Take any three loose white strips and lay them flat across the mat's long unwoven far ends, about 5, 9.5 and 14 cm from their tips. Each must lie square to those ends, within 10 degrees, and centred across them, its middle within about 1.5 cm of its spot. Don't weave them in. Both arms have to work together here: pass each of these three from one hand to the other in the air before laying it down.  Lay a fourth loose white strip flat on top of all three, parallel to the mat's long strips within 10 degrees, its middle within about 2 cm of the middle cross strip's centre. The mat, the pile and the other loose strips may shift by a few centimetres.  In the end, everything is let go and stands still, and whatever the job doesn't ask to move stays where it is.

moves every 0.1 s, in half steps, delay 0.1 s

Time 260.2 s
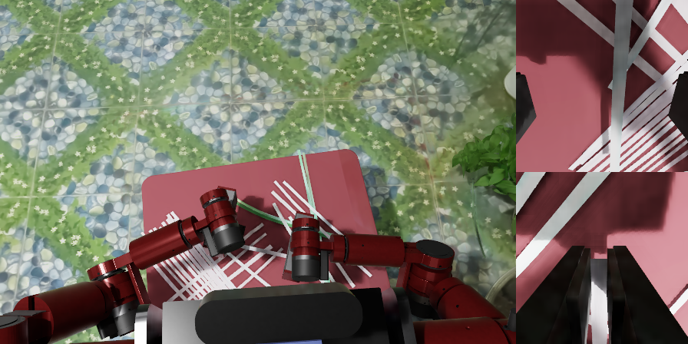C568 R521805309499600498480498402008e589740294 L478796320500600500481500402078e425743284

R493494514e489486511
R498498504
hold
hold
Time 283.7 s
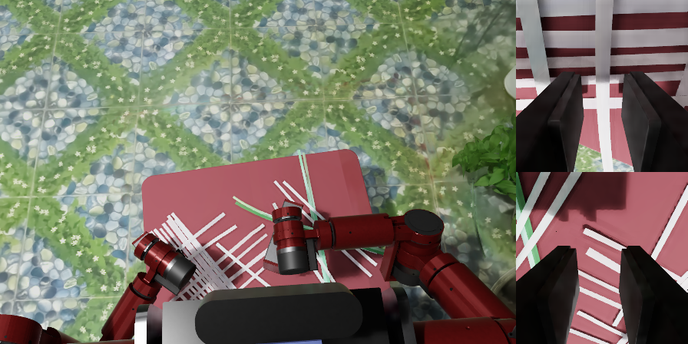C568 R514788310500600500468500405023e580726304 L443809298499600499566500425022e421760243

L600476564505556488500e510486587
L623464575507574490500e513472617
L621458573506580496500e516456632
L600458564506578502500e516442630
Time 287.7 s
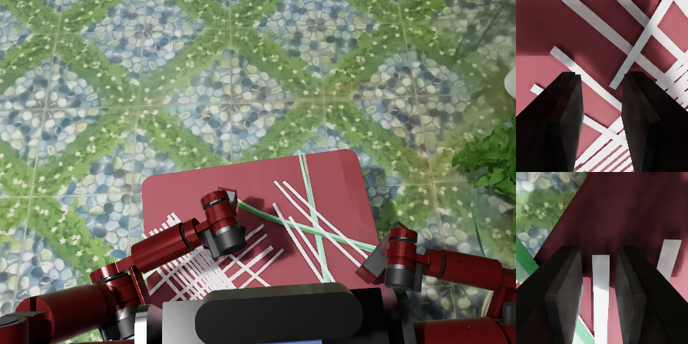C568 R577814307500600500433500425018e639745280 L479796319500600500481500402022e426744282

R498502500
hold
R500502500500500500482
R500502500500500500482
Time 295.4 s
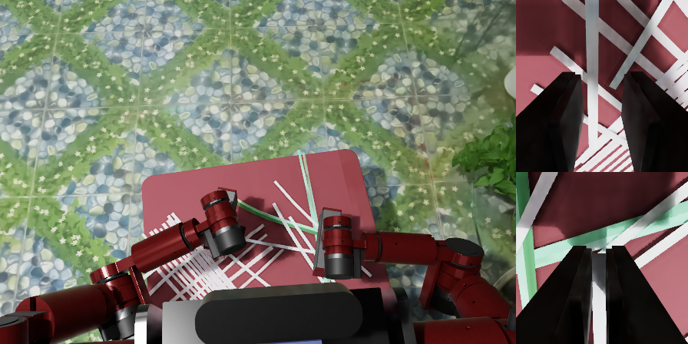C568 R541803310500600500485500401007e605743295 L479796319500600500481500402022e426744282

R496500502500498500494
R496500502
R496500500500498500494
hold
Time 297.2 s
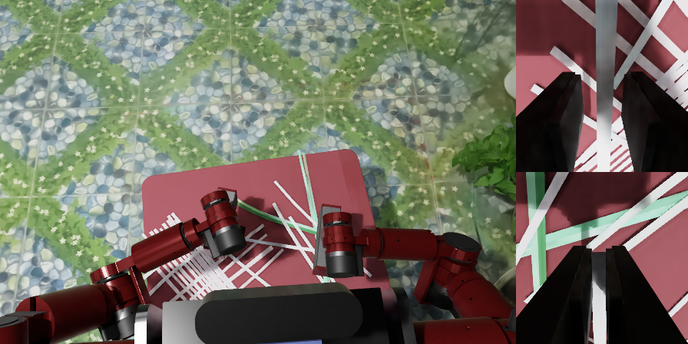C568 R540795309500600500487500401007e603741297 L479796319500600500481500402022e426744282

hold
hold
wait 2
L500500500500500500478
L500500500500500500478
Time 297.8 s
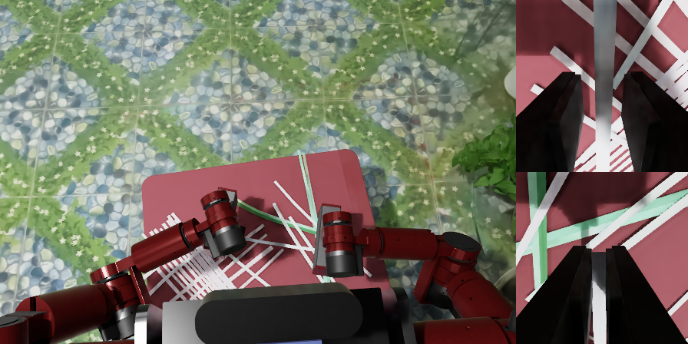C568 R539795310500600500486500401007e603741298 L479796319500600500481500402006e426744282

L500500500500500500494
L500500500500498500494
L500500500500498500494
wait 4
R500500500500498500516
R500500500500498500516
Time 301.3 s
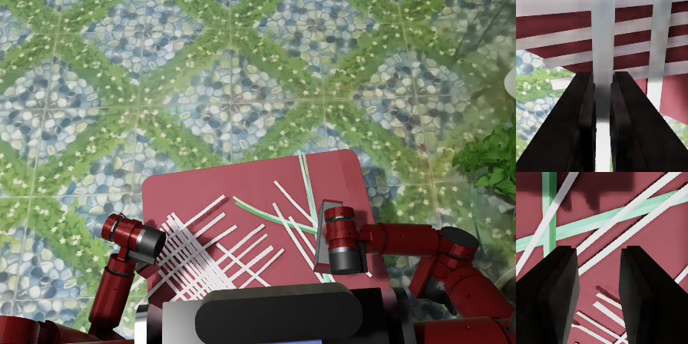C568 R539787310500600500487500401022e602739300 L422808306499600499563500422006e419760245

L494502498
L500500500
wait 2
L498508500
L498514498
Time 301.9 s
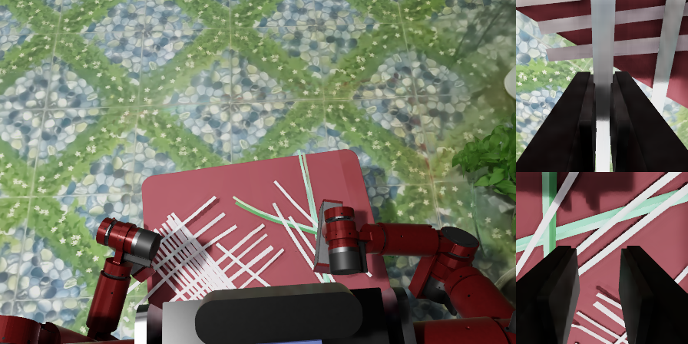C568 R539787310500600500487500401022e602739300 L421808305499600500564501423006e418760243

L498512496
L498512498
L498512500
L498512498
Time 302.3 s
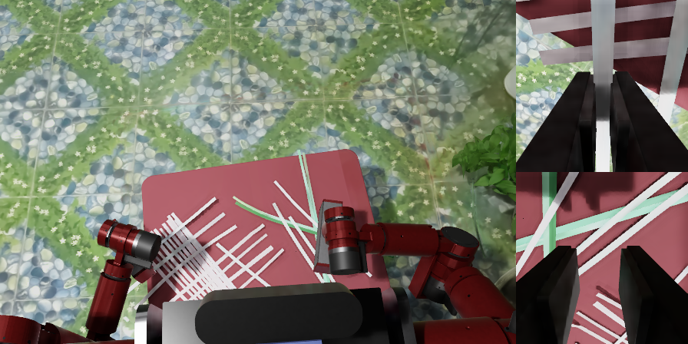C568 R539787310500600500487500401022e602739300 L421811305499600499564500423006e418760242

L498508498e512498497
L498506498e514498499
L504506500
L502506500
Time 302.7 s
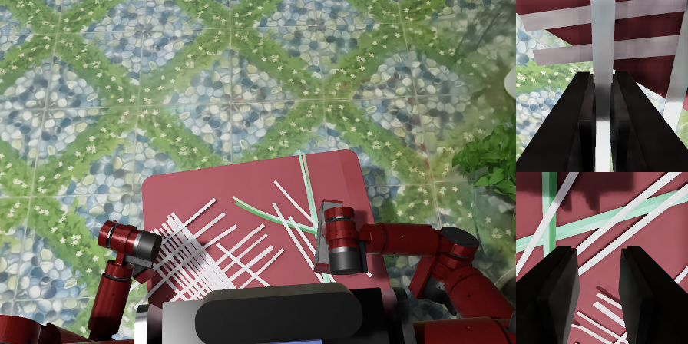C568 R539787310500600500487500401022e602739300 L421813305498600499564500423007e419760241

L500504500
L498502500498500500516
L500500498498500500516
L500500500500500500506
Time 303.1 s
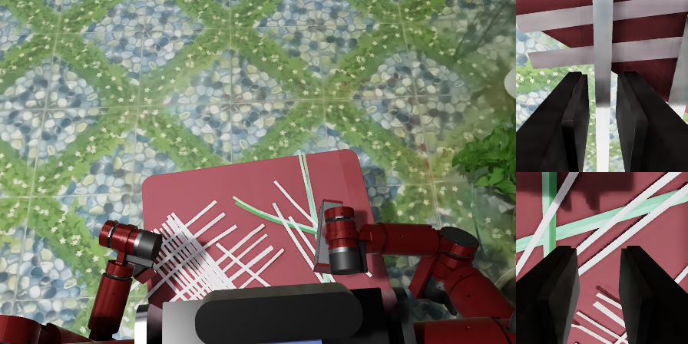C568 R539787310500600500487500401022e602739300 L421813305499600499564500423022e419760241

hold
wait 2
L500492500
L500484500
L500480502
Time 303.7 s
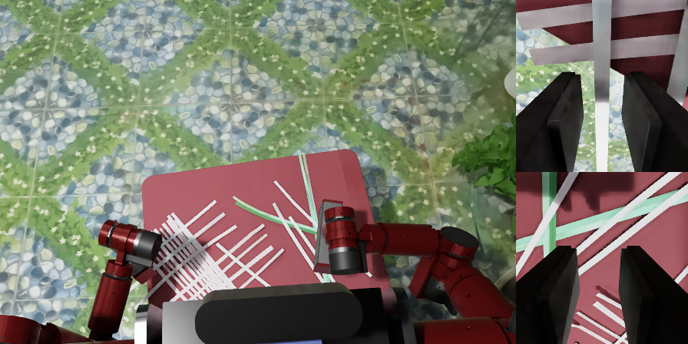C568 R539787310500600500487500401022e602739300 L421811305498600498564500423022e420760242

L500480502
L502488502e516498501
L502496500e514498499
hold
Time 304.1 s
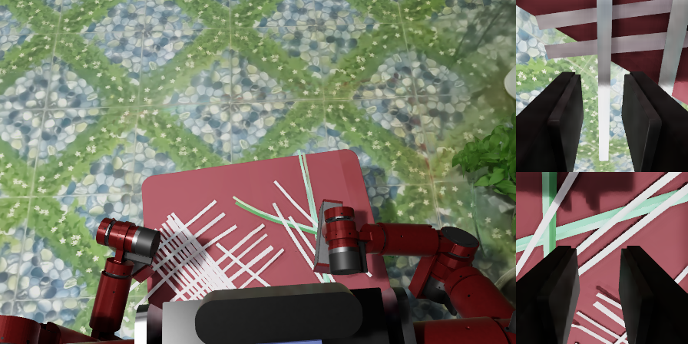C568 R539787310500600500487500401022e602739300 L421809305499600499564500423022e421760243

hold
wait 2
L519498511502506498500e501500510
L571490539505522490500e503496534
L633478566505544484500e507488569
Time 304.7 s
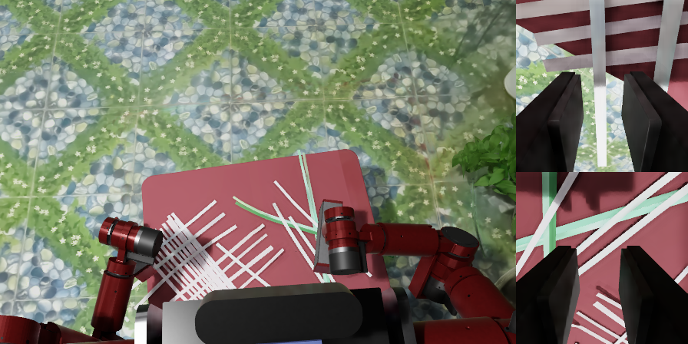C568 R539787310500600500487500401022e602739300 L428808308502600500557499418022e422759247

L671464573507560484500e511480593
L680454558507568490500e514468605
L666454534506570500500e518458608
L629462518505564508500e519450600
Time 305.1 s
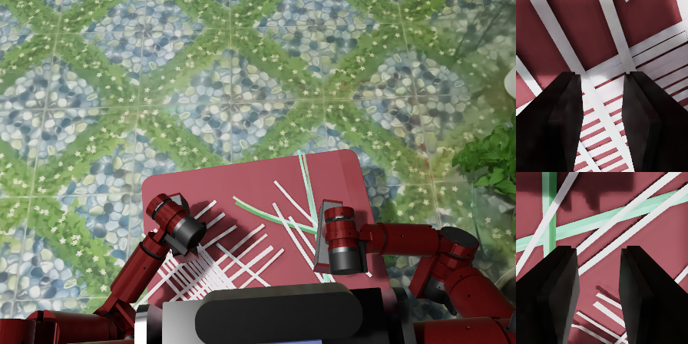C568 R539787310500600500487500401022e602739300 L465800319510600500511499401022e425753265

L588474505503552514500e516450585
L552482502503538516500e513456565
L522490504503522510500e507472537
L506496502502508504500e501490512
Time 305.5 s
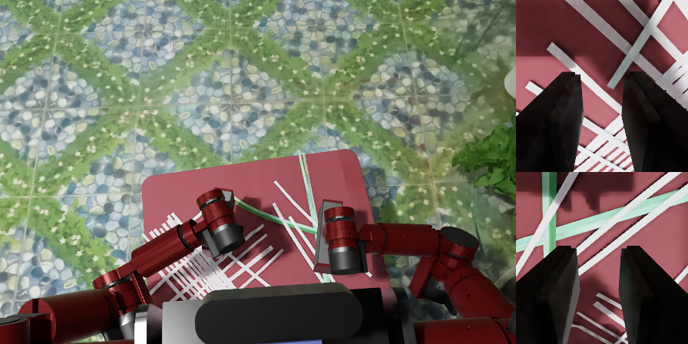C568 R539787310500600500487500401022e602739300 L479796319501600500482500402022e427745279

hold
hold
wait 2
R510512501500512502500e515508491
R538546505498540504500e544528471
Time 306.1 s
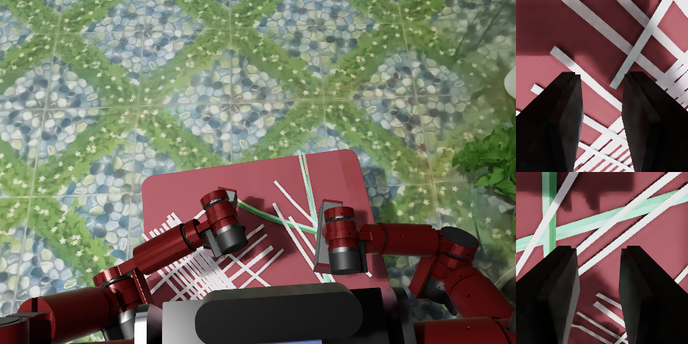C568 R540788310499600500483500401022e605741297 L479796319500600500481500402022e428744280

R574580508496568502500e574544447
R598596501498578498500e587544432
R601590492498570496500e583536432
R575558488498544496500e556520452
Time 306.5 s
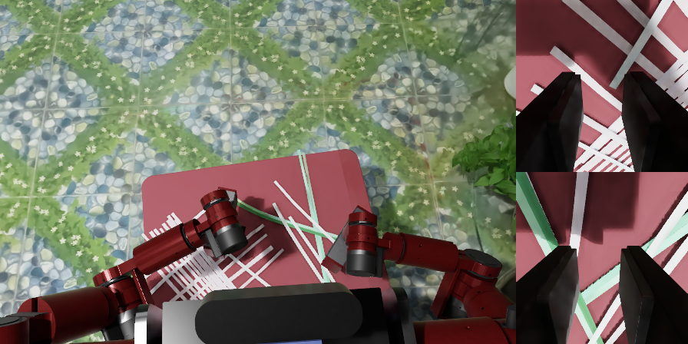C568 R557805311499600500436499423022e617747288 L479796319500600500481500402022e428744280

R535524493498518496500e524508480
R508506499
hold
hold
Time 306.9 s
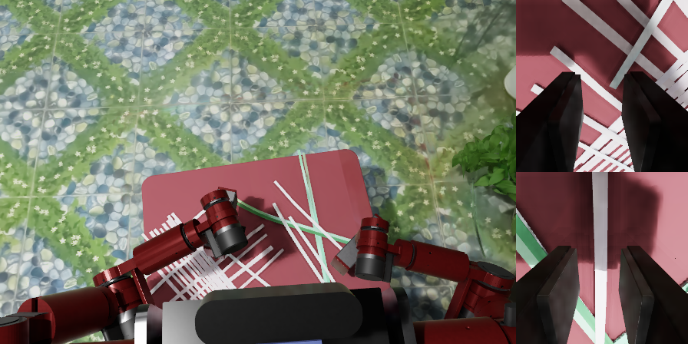C568 R561809310500600500430500429022e622749284 L479796319500600500481500402022e428744280

hold
R498508500500500500494
R498516500500500500494
R500518498
R500516500
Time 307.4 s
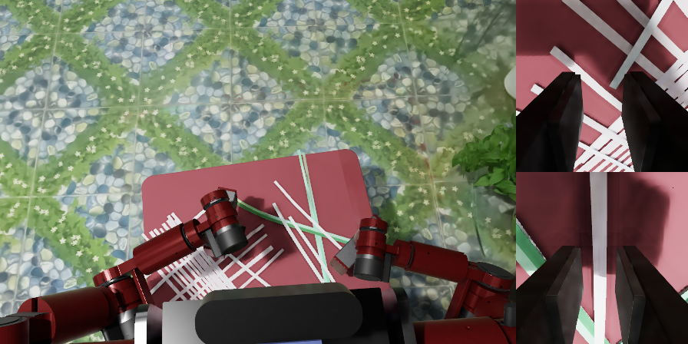C568 R561811310500600500430500429018e622749284 L479796319500600500481500402022e428744280

R502510500
R502506500
R500506500
R500504498
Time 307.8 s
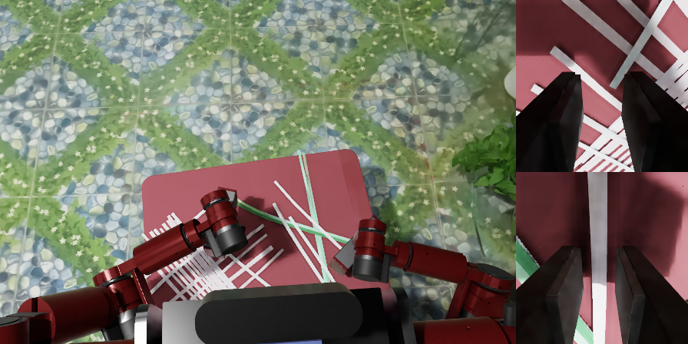C568 R561813311500600500430500429018e622749283 L479796319500600500481500402022e428744280

R502504498
R500504500
R502504500
hold
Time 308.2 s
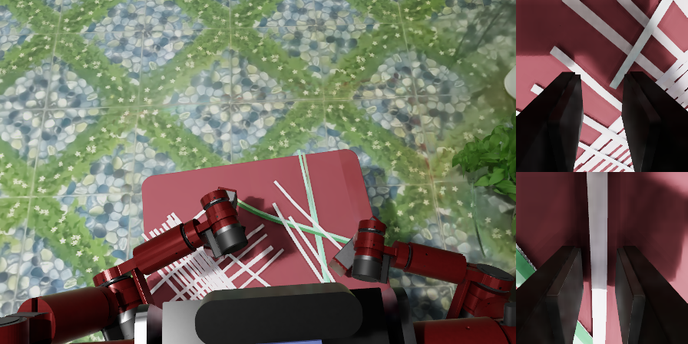C568 R561813310500600500430500429018e622749283 L479796319500600500481500402022e428744280

R500504500
R500502500500500500483
R500500500500500500483
R500500500500500500494
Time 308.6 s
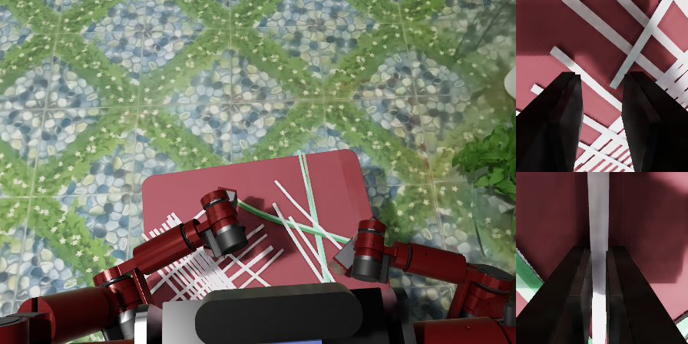C568 R561814310500600500430500429007e622749283 L479796319500600500481500402022e428744280

R500500500500500500494
R500500500500500500494
R500490500
R500480500
R500476500
R500472500
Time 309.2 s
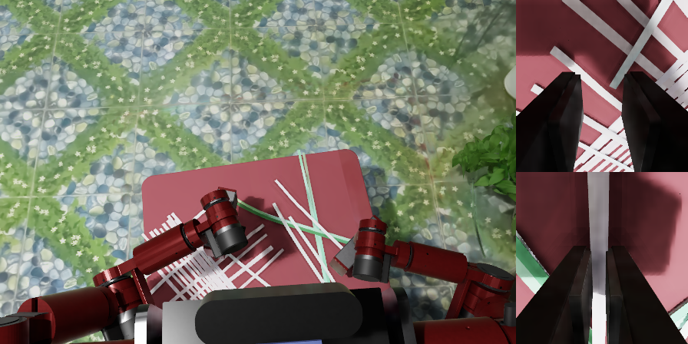C568 R561810310501600500430500429007e622749284 L479796319500600500481500402022e428744280

R498478502
R498490502
hold
hold
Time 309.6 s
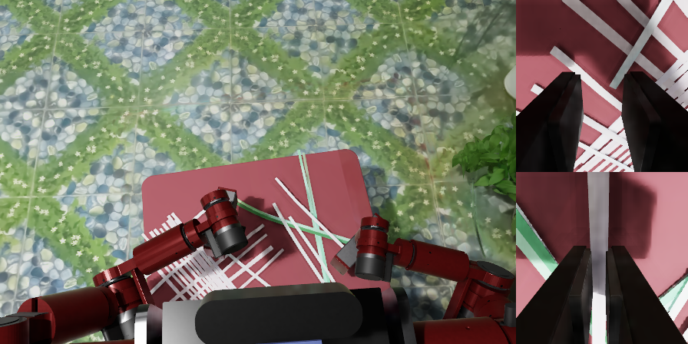C568 R561808310500600500430500429007e621748285 L479796319500600500481500402022e428744280

hold
R490498501500492502494e496498506
R468494502500468502494e482490523
R448488504502442502494e467480544
R437482507502428502494e458470555
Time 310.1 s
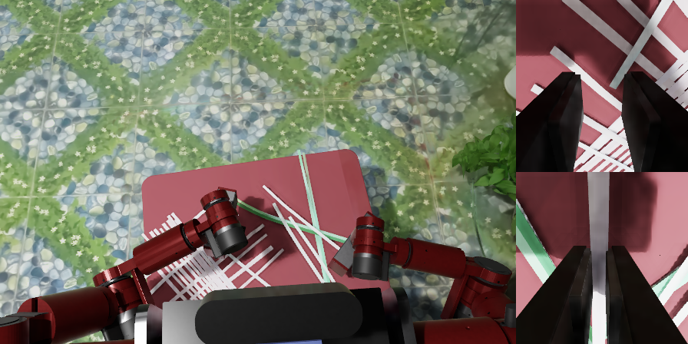C568 R555806310499600499449499414007e618746289 L479796319500600500481500402022e428744280

R441480508502428498494e454466555
R451484508502440498494e459468545
R469490506502462498494e474478528
R490494503502486500494e489490511
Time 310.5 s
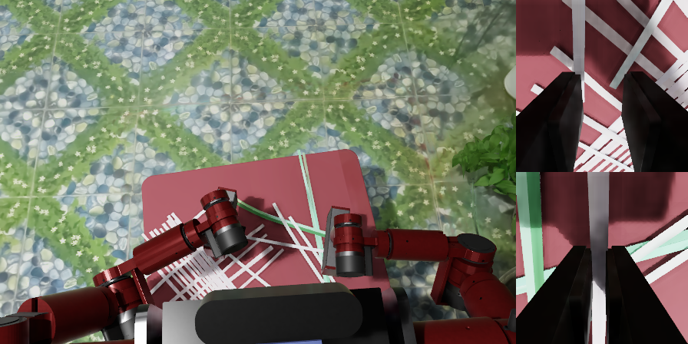C568 R545804311500600500491500400007e611741297 L479796319500600500481500402022e428744280

hold
hold
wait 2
R500488500
R500476500
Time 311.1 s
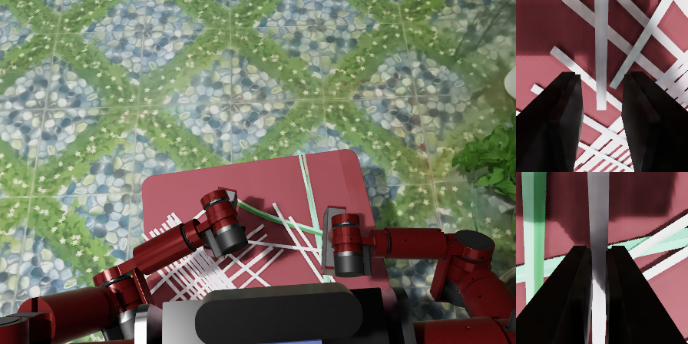C568 R545802311500600500492500400007e610740299 L479796319500600500481500402022e428744280

R498476500
R498474500
R500472500
R498480502
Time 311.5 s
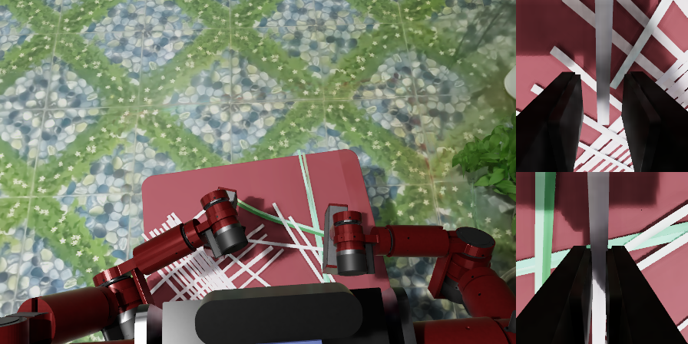C568 R545797311500600500492500400007e610739300 L479796319500600500481500402022e428744280

R498492500
hold
hold
hold
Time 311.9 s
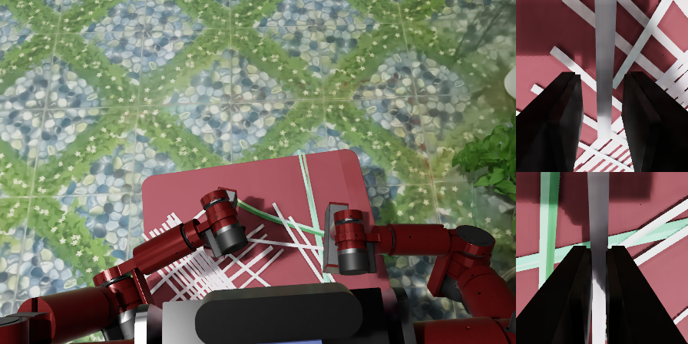C568 R545796311500600500492500400007e610739300 L479796319500600500481500402022e428744280

L500500500500500500478
L500500500500500500478
L500500500500500500495
L500500500500500500495
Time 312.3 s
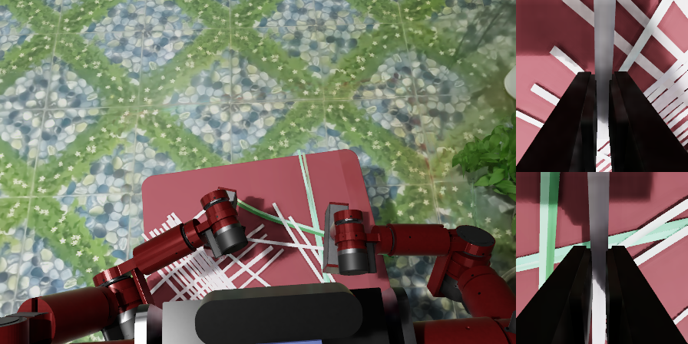C568 R545796311500600500492500400007e610739300 L479796319500600500482500402006e428744280

L500500500500500500495
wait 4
R500500502500500500516
R500500502500500498516
R500500500500500498507
hold
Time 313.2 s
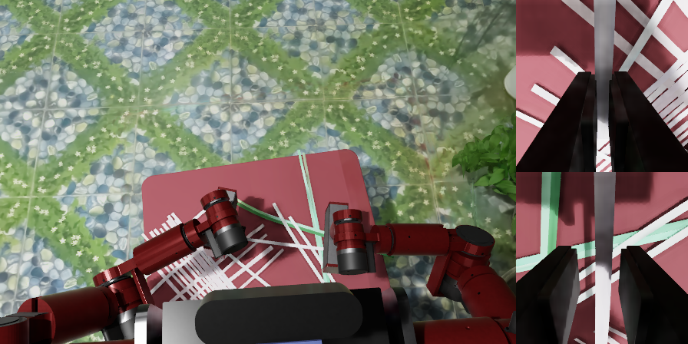C568 R545796311500600500492500400022e609738301 L479796320500600500481500402006e428744280

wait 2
R500490500
R500478500
R498482500
R498480500
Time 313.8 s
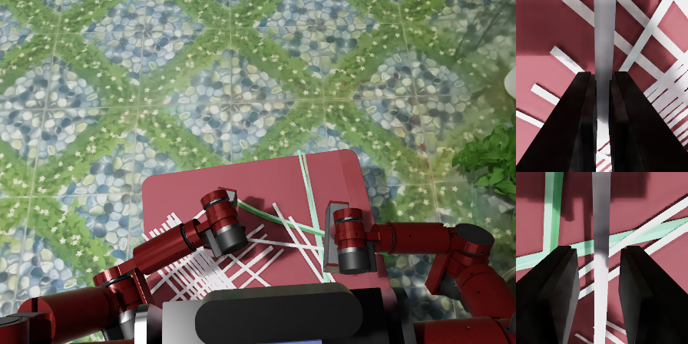C568 R545793311500600500492500400022e609738301 L479796320500600500481500402006e428744280

R500474500
R498474502
R498486502
R500496500
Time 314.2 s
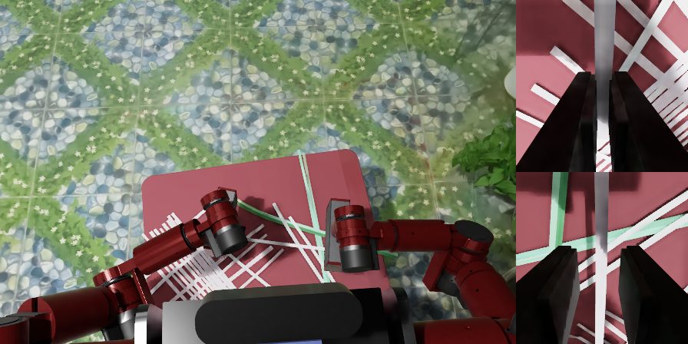C568 R545789311500600500492500400022e608737302 L479796320500600500481500402006e428744280

hold
hold
hold
R526492522e524494506
R574472560e565480515
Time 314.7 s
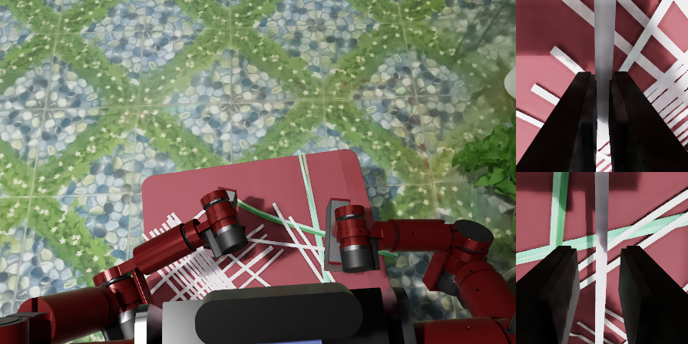C568 R547788313500600500492500400022e611736303 L479796320500600500481500402006e428744280

R585466567e573476516
R543482535e538486507
R511496509
hold
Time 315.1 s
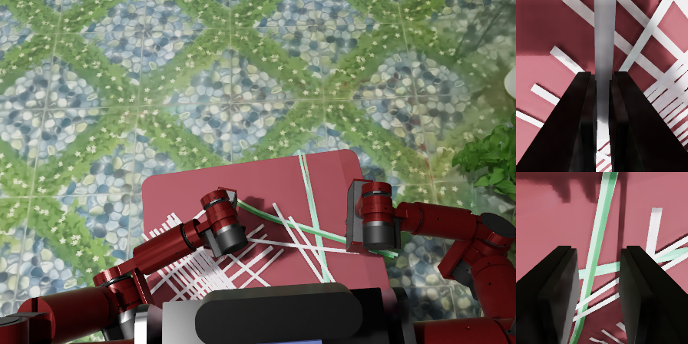C568 R557783321500600500492500400022e619733305 L479796320500600500481500402006e427744280

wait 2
L498502502e498500500
L488506505498506500495e492502501
L473514510498512500495e482504501
L461520517498516500495e474506502
L448522520496520500495e468506504
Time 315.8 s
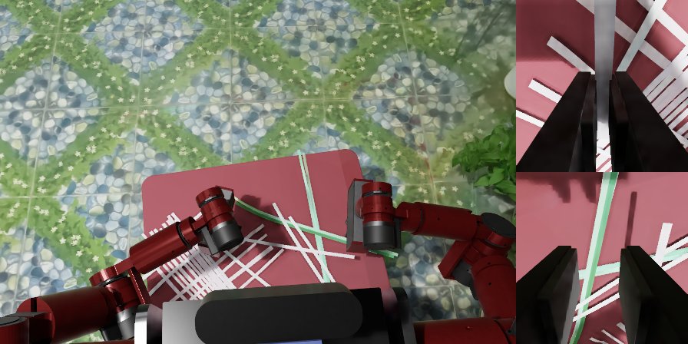C568 R557783321500600500492500400022e619733305 L474799322500600499473499404006e424745280

L438524525496522502495e462506503
L428526529498524502495e456506503
L419526532498526500495e450506502
L413524534498528498495e448504502
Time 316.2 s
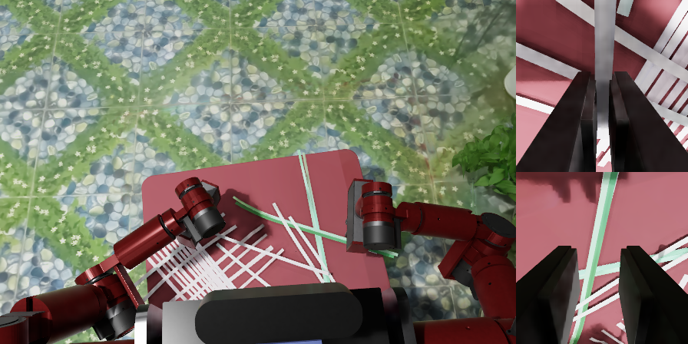C568 R557783321500600500492500400022e619733305 L459804327500600496455496411006e415746281

L411520533500528500495e448502500
L407516533500526500495e448500500
L407512533500526498495e450498500
L409508533502526500495e450498498
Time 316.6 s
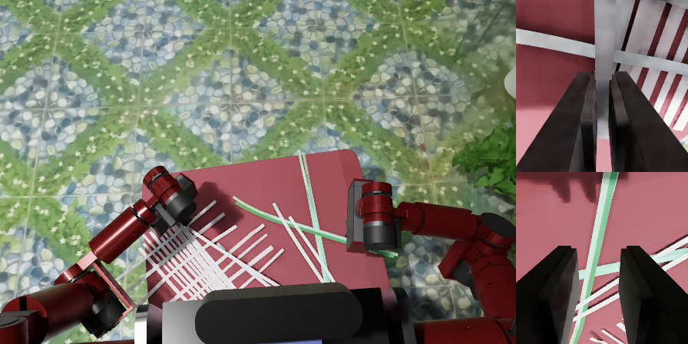C568 R557783321500600500492500400022e619733305 L440808334501600496436497423006e405747281

L415506532504524500495e454496499
L422502528504520500495e458496497
L430498523504518500495e464496497
L442498520504516500495e470496498
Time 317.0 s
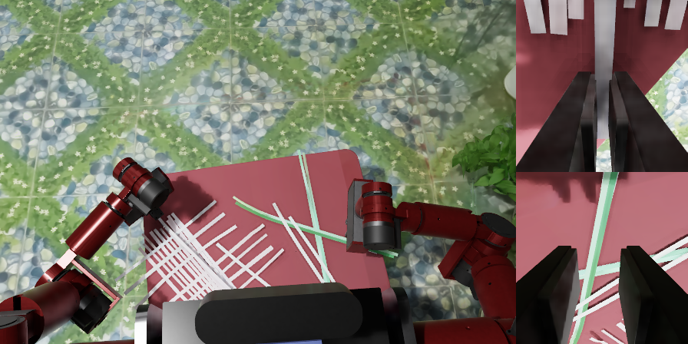C568 R557783321500600500492500400022e619733305 L424809340500600499424499435006e397746281

L457498515502510500495e478496498
L475498508502506500495e486498499
L490498503e494500500
hold
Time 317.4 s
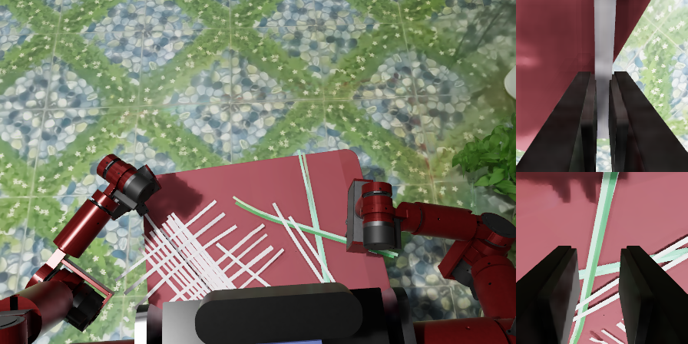C568 R557783321500600500492500400022e619733305 L418808342500600500421500439006e393745281

hold
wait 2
L500508500
L500514502
L498512500
